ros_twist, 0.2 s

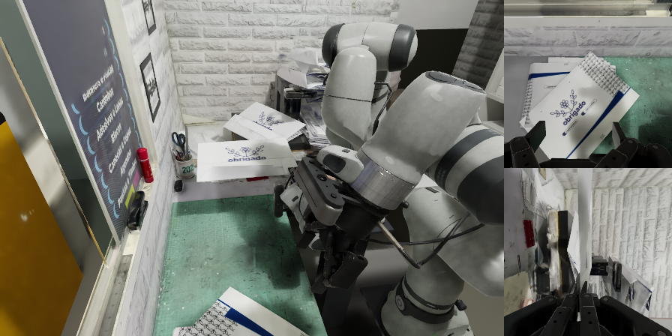R 219 -249 232, 0 -100 0, 0 0 100, 4. L 342 274 392, 45 0 -89, -1 -100 -1, 88. Camera 482 582 810, -12 -83 -55, -99 14 0

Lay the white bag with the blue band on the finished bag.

right_twist: {linear: {x: 0.037, y: -0.140, z: 0.049}, angular: {x: -0.06, y: 0.00, z: -0.46}}
right_gripper: {position: 0.000}
left_twist: {linear: {x: 0.000, y: 0.000, z: 0.000}, angular: {x: 0.00, y: 0.00, z: 0.00}}
left_gripper: {position: 0.088}
